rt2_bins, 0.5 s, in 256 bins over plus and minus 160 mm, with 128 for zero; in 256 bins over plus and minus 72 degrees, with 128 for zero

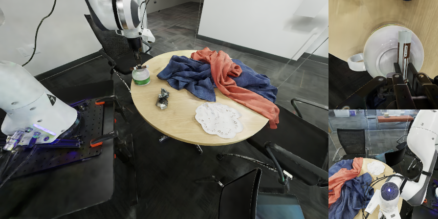R 373 314 115, -1 -2 -100, 0 -100 2, 15. Camera 343 -359 507, 17 60 -78, 96 -28 -1

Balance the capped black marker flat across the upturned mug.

0 128 128 128 128 128 128 255
